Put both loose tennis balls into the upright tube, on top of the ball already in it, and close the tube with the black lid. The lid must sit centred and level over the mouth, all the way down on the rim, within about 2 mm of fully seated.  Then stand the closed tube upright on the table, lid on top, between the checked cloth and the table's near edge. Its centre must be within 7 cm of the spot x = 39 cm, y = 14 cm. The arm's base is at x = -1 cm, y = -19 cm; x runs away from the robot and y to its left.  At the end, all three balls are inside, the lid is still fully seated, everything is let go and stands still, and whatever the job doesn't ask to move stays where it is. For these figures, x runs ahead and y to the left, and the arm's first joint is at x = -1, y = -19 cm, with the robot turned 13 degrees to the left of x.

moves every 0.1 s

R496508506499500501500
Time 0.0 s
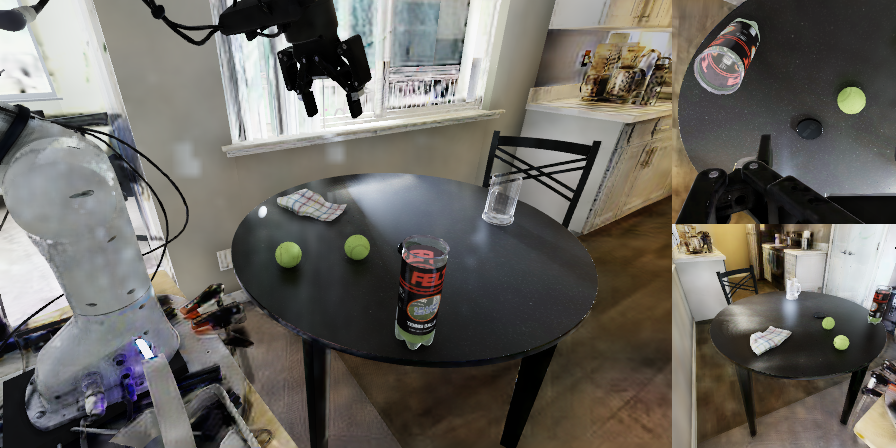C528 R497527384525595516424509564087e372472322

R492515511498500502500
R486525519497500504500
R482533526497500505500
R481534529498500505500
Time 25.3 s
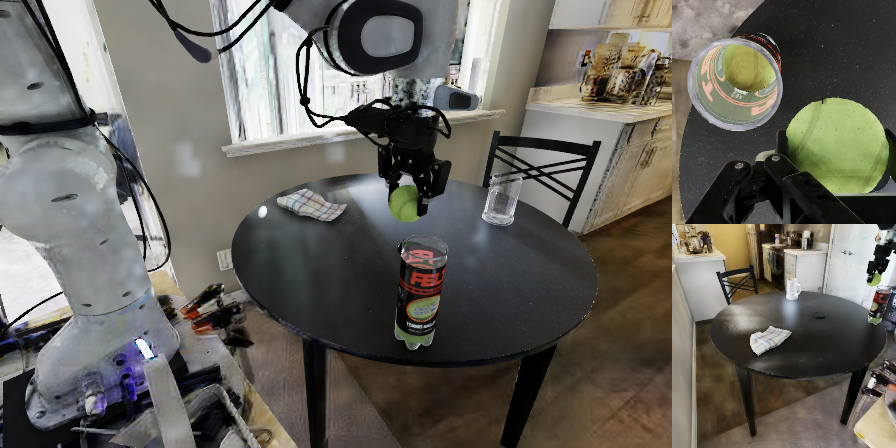C528 R530566385501600502440499580066e420459356

R507488468498518502490
R507491470498524502490
R506492473498527502490
R504494480498520502490
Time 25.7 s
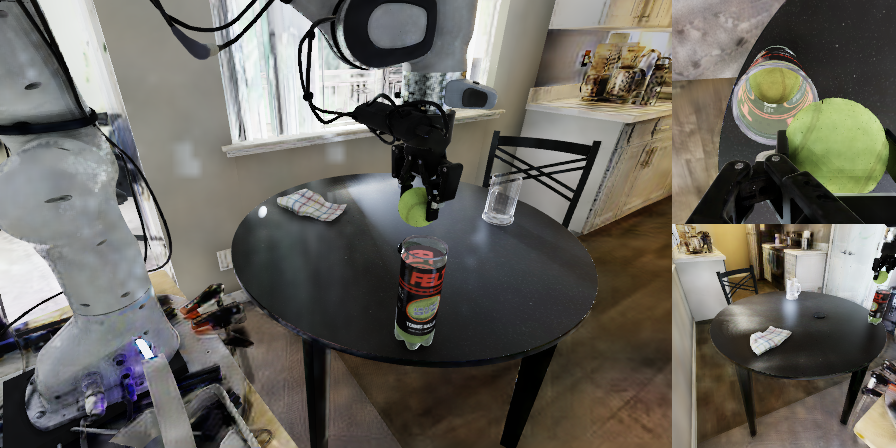C528 R533564376502600502457499590066e420459355

R503495482498519502490
R503497483498518502490
R503497484498518502490
R503498486498515503490
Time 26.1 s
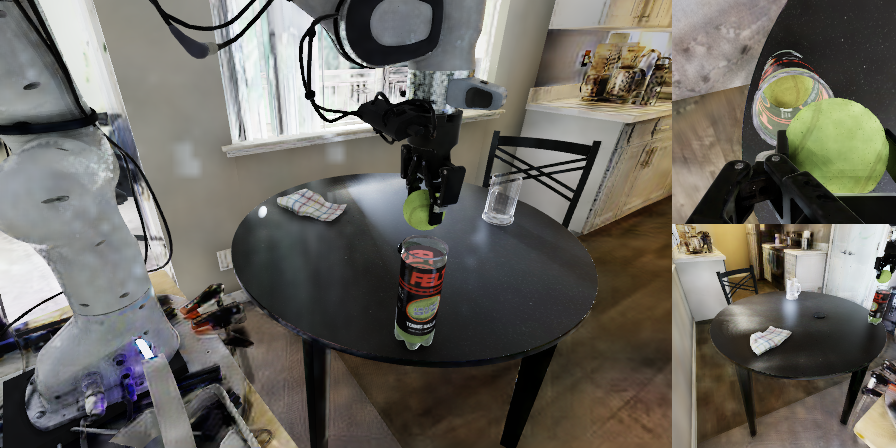C528 R534564372502600502471498596066e420459354

R503498487498513503490
R503499488498512503490
R503500488498512502490
R504501488498512503490
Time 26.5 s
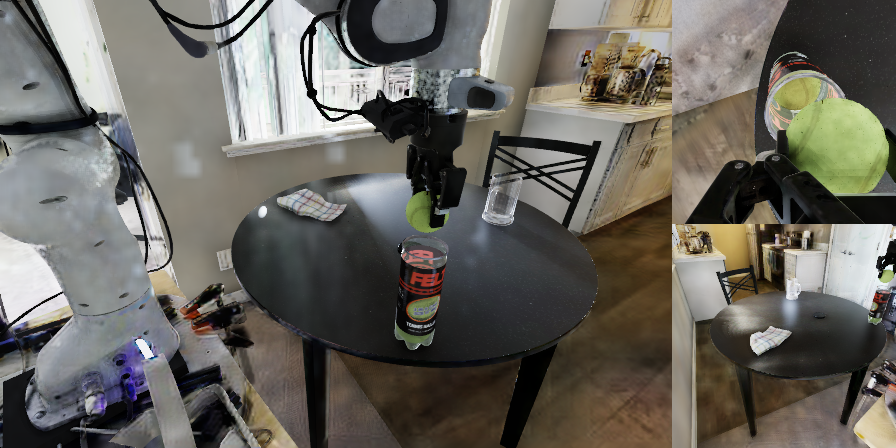C528 R534563369502600502481498598066e420459354

R504501490498511503490
R503501491498509503490
R503501494498507503490
R502501496498505502490
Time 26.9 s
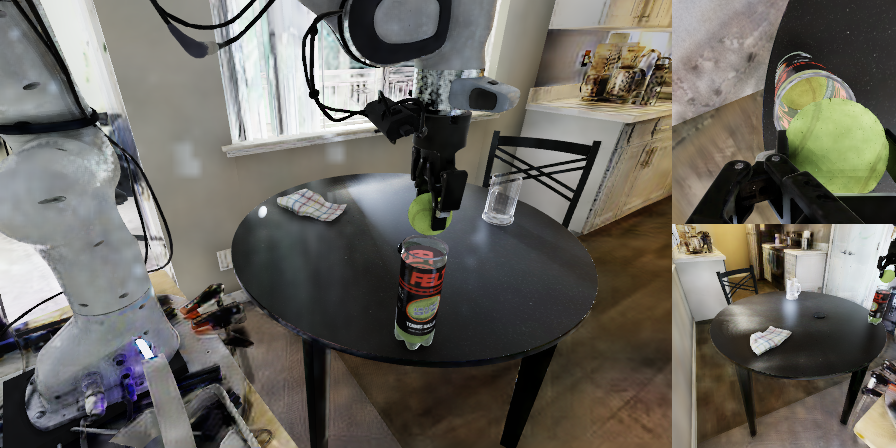C528 R535563368502600502487498599066e420459354

R501501497498504502490
R501501497498503502490
R501501497498503502490
R501500497498502502490
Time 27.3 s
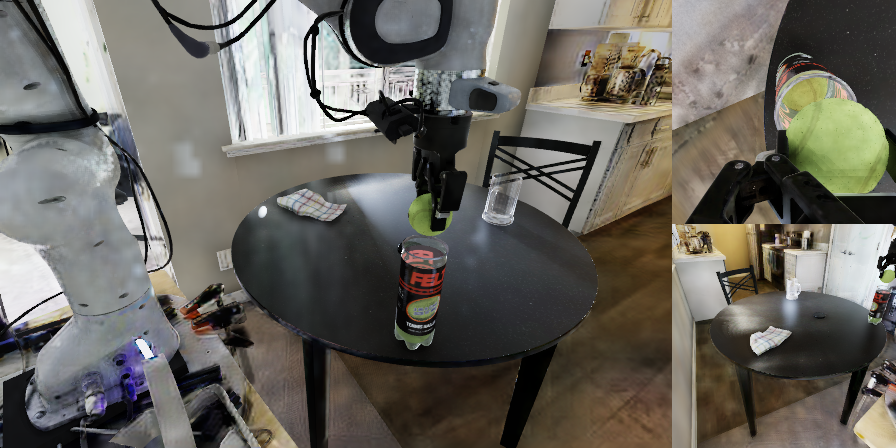C528 R535563367501600502489498599066e421459354

R502500498498502502490
hold
hold
hold
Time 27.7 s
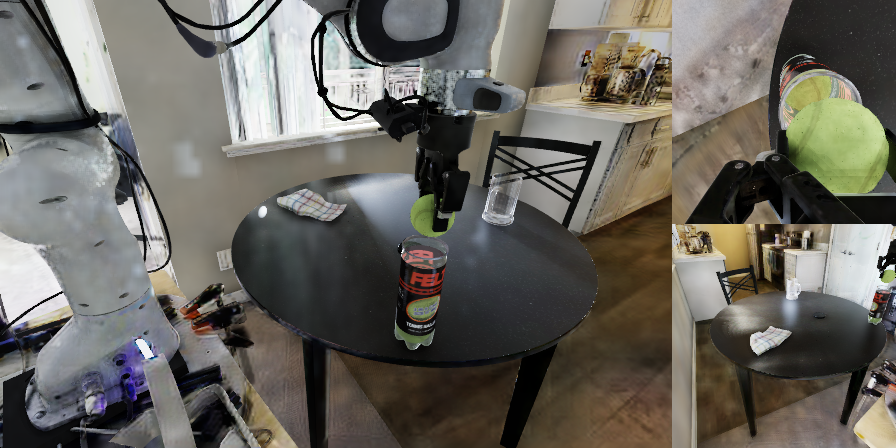C528 R535563367500600500490500600066e422459355

hold
hold
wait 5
R498506500
R498512500
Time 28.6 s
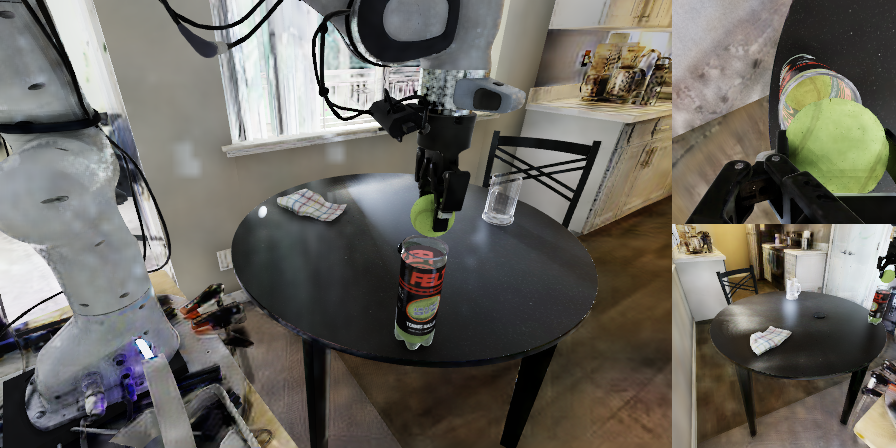C528 R535564367499600500490500600066e423459355

R497518499
R498524499
R500526500
R502527500
